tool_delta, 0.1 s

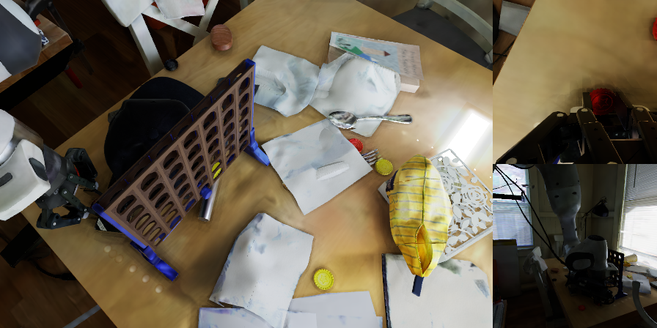R -265 532 188, 20 98 -1, 13 -1 99, 30. Camera 548, 1 89 45, 100 -1 0

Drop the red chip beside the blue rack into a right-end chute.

R503499497501500499470
